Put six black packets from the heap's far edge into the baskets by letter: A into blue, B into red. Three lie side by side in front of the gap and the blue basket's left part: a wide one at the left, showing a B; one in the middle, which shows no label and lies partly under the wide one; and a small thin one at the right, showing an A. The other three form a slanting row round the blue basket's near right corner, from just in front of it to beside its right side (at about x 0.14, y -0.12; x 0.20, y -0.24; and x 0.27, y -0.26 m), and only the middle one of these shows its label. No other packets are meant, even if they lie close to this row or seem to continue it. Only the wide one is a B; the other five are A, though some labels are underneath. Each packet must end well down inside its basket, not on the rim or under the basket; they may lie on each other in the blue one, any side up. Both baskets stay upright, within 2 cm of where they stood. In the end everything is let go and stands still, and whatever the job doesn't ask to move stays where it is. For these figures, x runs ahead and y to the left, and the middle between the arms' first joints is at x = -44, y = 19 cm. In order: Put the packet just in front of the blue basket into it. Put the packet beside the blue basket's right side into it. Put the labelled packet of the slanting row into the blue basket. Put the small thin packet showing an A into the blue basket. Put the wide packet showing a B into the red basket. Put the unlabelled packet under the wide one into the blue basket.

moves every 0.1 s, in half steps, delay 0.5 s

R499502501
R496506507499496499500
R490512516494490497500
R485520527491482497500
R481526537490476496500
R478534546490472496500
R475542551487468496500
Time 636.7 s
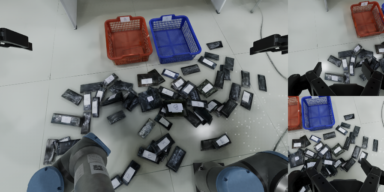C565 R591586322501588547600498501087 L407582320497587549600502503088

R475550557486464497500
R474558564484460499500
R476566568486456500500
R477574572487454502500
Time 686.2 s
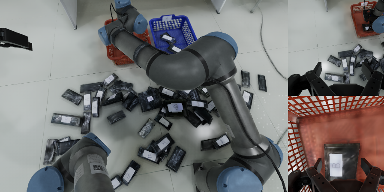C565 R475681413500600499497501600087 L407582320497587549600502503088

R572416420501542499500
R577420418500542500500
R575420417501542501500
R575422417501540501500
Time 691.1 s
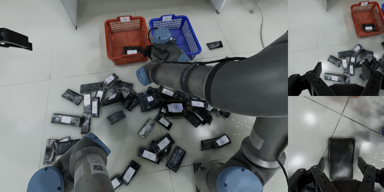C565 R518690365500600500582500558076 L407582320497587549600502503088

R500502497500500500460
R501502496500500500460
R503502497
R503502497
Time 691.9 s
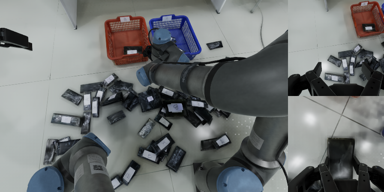C565 R518690365499600500582500558054 L407582320497587549600502503088

R503502497
R503500497
R503478497
R500454497
R500412500
R499388501
R503372506
R506374511
R517380528
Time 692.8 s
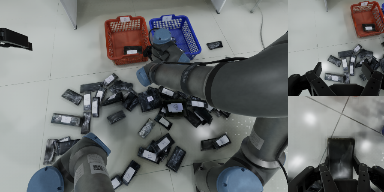C565 R519688364500600500582500558054 L407582320497587549600502503088

R526384539
R540398559
R546408567
R555422578
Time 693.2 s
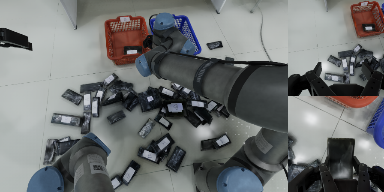C565 R519670365500600500582500558054 L407582320497587549600502503088

R556430580
R559432585
R558432584
R558432584
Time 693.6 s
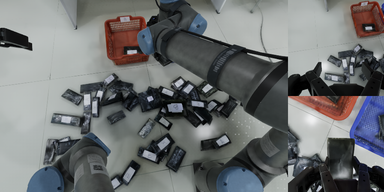C565 R524650373500600500582500558054 L407582320497587549600502503088

R559434583
R538458553
R517482522
hold
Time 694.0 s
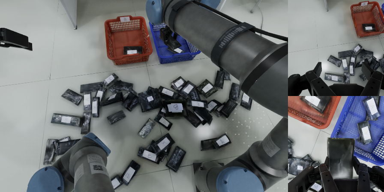C565 R535637387500600500582500558054 L407582320497587549600502503088

hold
hold
R503530514
R515610545
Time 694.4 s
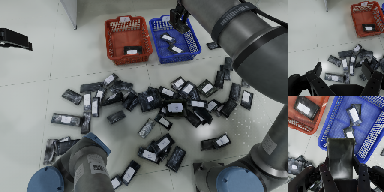C565 R543627400500600500582500558054 L407582320497587549600502503088

R534710577
R552778581
R539692549
R539668529
R530616518
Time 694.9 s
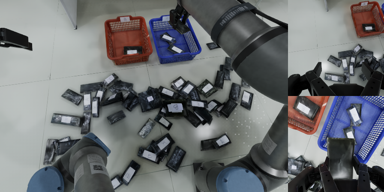C565 R543630401499600500582500558054 L407582320497587549600502503088

R526600514
R509528503
R501504499
hold
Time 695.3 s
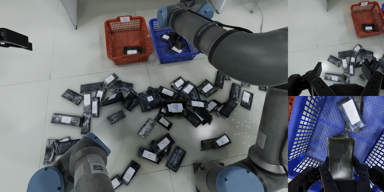C565 R550668413499600500582500558054 L407582320497587549600502503088

hold
R500506500499500499518
R500512500499500499518
R501510501500500500518
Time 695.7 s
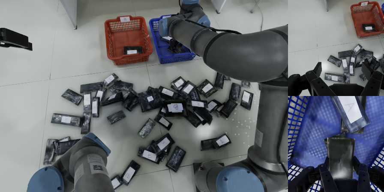C565 R554681415499600500582500558054 L407582320497587549600502503088

R500504500500500500514
R500476500
R500450500
R500408503
R500386503
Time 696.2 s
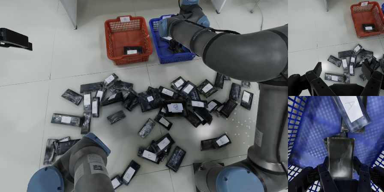C565 R554682415500600500582500558064 L407582320497587549600502503088

R500370497503500500515
R503372491503500500515
R507374476503500500515
R509378464
